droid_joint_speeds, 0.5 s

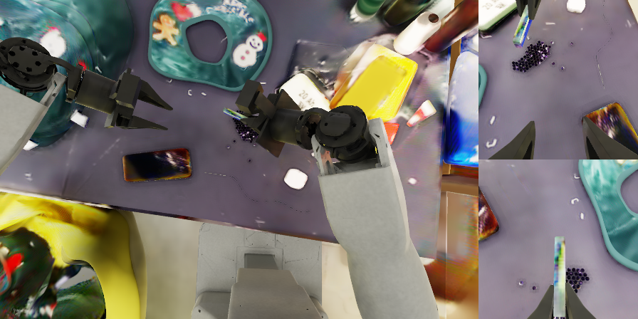R joints 5 -4 21 111 37 -40 63, 455 62 106, 31 67 -67, 91 -42 0, 9. L joints 9 53 -24 -98 12 2 78, 451 226 124, -16 -75 -64, -98 21 0, 40. Camera 313 63 583, 12 3 -99, 2 -100 -3

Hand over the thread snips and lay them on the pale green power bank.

[0.09, 0.08, -0.23, 0.02, 0.02, 0.00, -0.11, 1.00, 0.03, 0.03, -0.05, 0.00, 0.03, -0.01, -0.03, 0.56]
